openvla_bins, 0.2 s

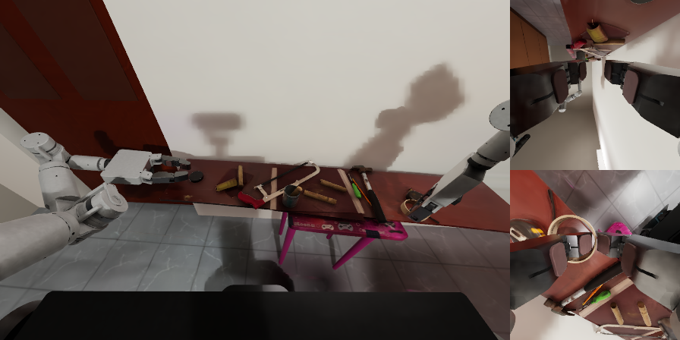R 627 183 664, 0 71 70, -80 42 -43, 14. L -289 2 709, 98 9 20, -7 -73 68, 47. Base. Camera 633, 0 -71 -70

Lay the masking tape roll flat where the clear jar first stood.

128 133 134 128 128 128 33 128 128 128 128 128 128 113 128 128 128
